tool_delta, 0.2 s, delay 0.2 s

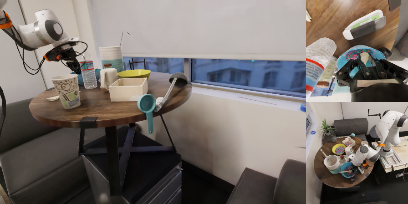R -430 177 926, 20 94 29, -80 -2 60, 35. Camera 223, -2 37 93, 100 6 0

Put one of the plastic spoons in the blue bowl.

R499496498502497501465
